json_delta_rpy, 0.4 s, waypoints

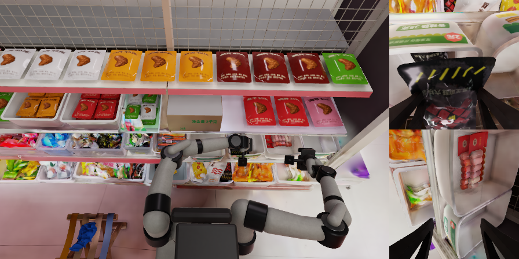R 383 -508 414, 62 0 -79, 79 0 62, 59. L 450 -201 389, 41 9 -91, -3 100 8, 62. Camera -156 21 1486, 54 1 -84, 3 -100 1

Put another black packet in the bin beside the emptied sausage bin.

{"right": {"position": {"x": 0.0, "y": -0.1, "z": 0.1}, "rotation": {"roll": -0.1, "pitch": -0.1, "yaw": -0.1}, "grip": 0.67}, "left": {"position": {"x": 33.2, "y": -28.8, "z": -43.1}, "rotation": {"roll": 1.4, "pitch": -5.4, "yaw": 0.9}, "grip": 0.60}}
